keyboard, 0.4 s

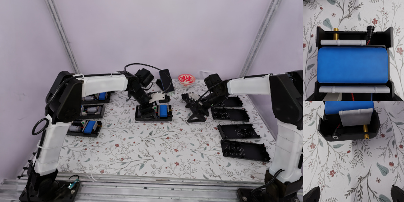R 180 570 539, -69 72 6, 8 -1 100, 94. L 9 562 541, 51 86 4, -3 6 -100, 84. Camera 643, -1 67 74, 100 1 0

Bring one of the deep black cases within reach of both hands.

R> f1 L> d2 f1 x13
